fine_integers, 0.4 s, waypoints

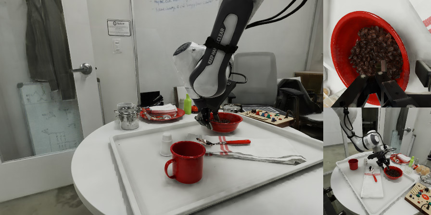R 644 -30 54, 8 -52 -85, -16 84 -52, 45. Camera 129 483 311, 85 -46 -26, -48 -88 -3
64408,-3035,5420,-2682,29768,-8458,4455

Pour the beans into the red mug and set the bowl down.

64505,-2863,5115,-2649,29772,-8105,9
